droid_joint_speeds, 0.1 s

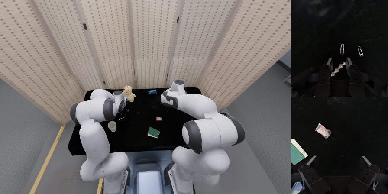R joints -35 -5 40 -138 5 134 -76, 479 -213 210, 0 0 -100, 53 -85 0, 85. L joints 14 23 -13 -132 10 154 -40, 522 247 45, -1 -1 -100, -22 -98 1, 28. Camera -120 33 1109, 63 -1 -78, -1 -100 1

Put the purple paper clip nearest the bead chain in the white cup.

[0.00, 0.00, 0.00, 0.00, 0.00, 0.00, 0.00, 0.00, -0.03, 0.07, 0.02, 0.06, 0.02, 0.02, -0.02, 0.67]
